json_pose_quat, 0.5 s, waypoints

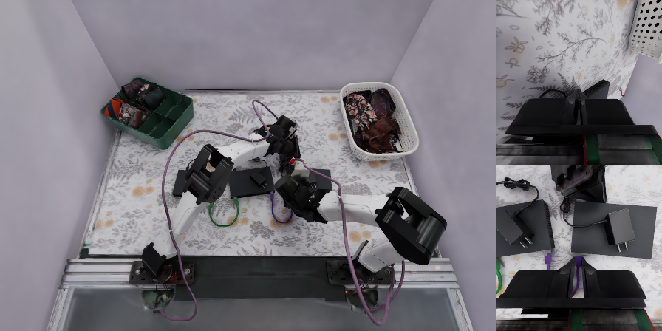R 251 -111 28, 72 3 -69, 2 -100 -3, 11. L 384 -159 16, 19 -64 -75, -13 -77 62, 0. Camera -188 19 950, 52 2 -85, 0 -100 -2
{"right": {"position": [0.251, -0.111, 0.028], "rotation": [0.017, -0.919, -0.001, -0.394], "gripper": 0.011}, "left": {"position": [0.384, -0.159, 0.016], "rotation": [0.338, 0.934, -0.030, 0.113], "gripper": 0.000}}

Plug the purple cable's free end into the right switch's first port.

{"right": {"position": [0.260, -0.109, 0.036], "rotation": [0.018, -0.912, 0.007, -0.409], "gripper": 0.000}, "left": {"position": [0.368, -0.165, 0.016], "rotation": [0.333, 0.938, -0.033, 0.090]}}
